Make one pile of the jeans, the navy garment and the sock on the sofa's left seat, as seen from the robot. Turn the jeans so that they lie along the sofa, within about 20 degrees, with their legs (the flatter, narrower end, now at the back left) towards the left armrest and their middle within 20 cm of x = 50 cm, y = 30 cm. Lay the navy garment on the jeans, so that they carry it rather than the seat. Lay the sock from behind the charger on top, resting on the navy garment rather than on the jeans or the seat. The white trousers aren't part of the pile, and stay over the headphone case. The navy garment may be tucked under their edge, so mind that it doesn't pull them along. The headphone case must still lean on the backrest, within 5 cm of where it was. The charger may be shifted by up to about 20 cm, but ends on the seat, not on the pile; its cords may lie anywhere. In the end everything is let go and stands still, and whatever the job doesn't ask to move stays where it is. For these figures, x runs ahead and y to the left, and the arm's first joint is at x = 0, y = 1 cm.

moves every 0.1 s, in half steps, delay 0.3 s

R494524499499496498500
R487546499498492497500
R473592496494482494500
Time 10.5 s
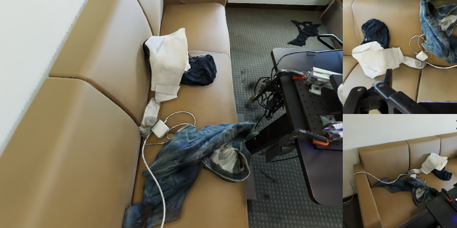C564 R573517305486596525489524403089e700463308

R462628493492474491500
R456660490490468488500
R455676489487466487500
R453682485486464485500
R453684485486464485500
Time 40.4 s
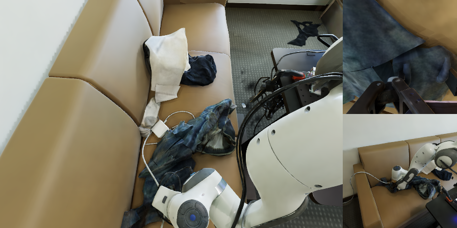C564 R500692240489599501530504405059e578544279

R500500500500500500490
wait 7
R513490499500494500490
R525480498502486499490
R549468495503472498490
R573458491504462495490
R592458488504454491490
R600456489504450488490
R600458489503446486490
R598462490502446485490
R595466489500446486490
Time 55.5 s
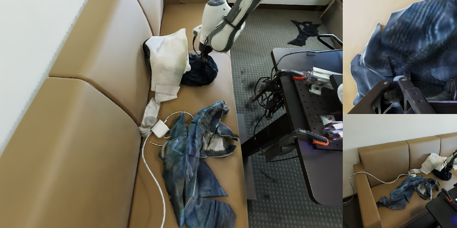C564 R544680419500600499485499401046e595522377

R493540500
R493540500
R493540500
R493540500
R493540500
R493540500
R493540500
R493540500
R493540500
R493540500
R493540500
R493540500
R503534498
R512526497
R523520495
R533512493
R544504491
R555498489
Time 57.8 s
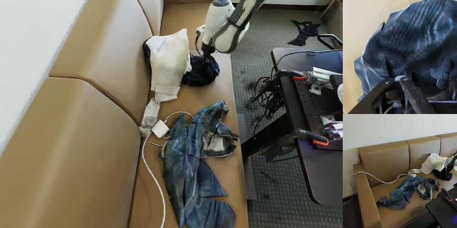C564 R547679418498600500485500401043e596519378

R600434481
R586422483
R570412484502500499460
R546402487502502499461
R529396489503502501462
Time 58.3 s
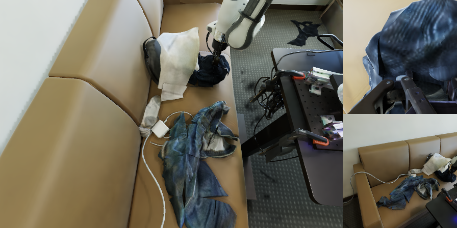C564 R560672415500600499482499402040e600508378

R515394490503502501463
R510396489503504501464
R506412491502506499467
R504426491500506500474
R501450497500506500479
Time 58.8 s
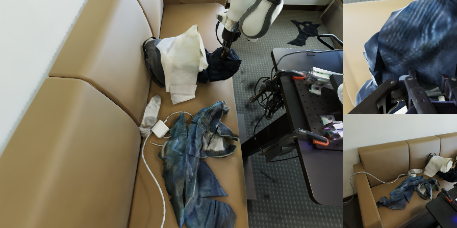C564 R566656412500600500481500402030e604493376

R498470501500506500483
R497484507501506502486
R495492508501506502488
R494494509501504502490
R492494510501504502492
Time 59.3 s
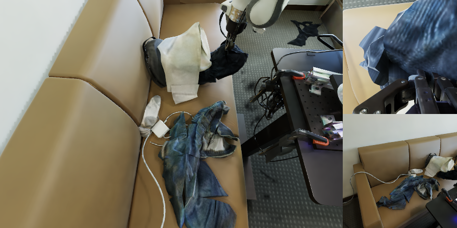C564 R568646410501600500481500402012e607483372

R492494510501504502494
R492494510
R495494510
R495496508
R496498505
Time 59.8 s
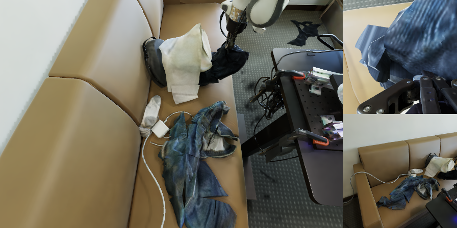C564 R568646410500600499478499402001e608483372

hold
hold
hold
hold
hold
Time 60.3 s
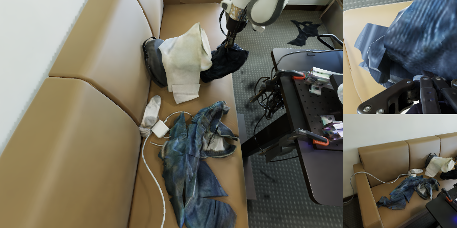C564 R567645411500600500478500402001e608483372

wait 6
R494502502
R489502502
R486502504
R482500505
R478500507
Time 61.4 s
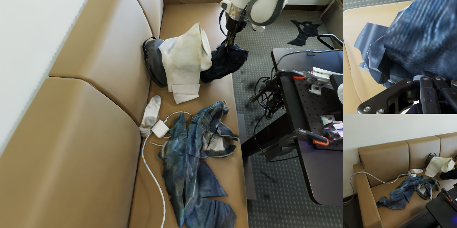C564 R567645411500600500478500402001e608483372

R480502506
R478502507
R477504505
R479506504
R477506505
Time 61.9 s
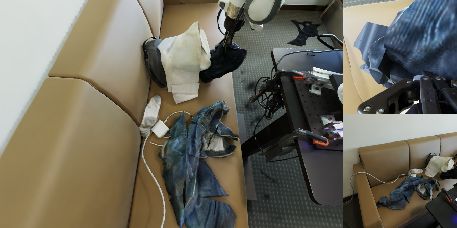C564 R565644412500600500478500402001e608483372

R476508503
R478508502
R476510503
R474510505
R476512503
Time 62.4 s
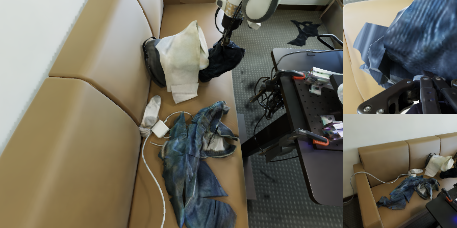C564 R562643413500600500478500402001e608483372

R476512503
R479514504
R481516503
R481516503
R481516503
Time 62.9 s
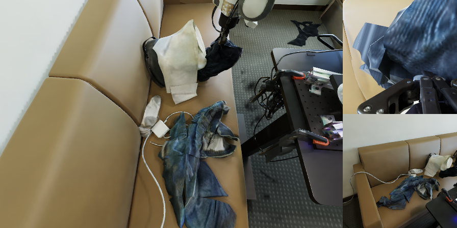C564 R559642413500600500479500402001e607483371

R482516502
R481516503
R481516503
R482516502
R482518502
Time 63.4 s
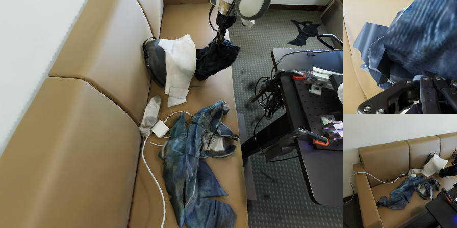C564 R556642414500600501479501402001e606484371

R479518501
R481518500
R486518500
R489518498
R493520497
